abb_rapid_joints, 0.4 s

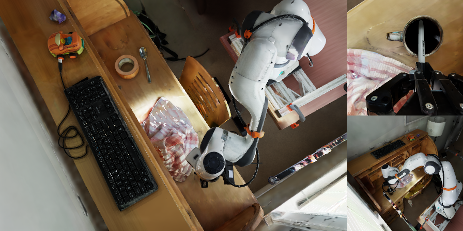R joints 7 35 23 -100 -19 133 66, 588 309 115, 0 0 -100, 46 89 0, 13. Camera 759 337 1335, -15 -25 -96, -88 47 1
MoveAbsJ [7.4,34.9,22.7,-100.4,-18.8,132.7,65.8], vmax, fine, tool0;
g_MoveTo 12.8;

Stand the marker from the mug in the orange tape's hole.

MoveAbsJ [7.8,35.4,22.4,-99.8,-19.0,132.7,65.3], vmax, fine, tool0;
g_MoveTo 0.3;
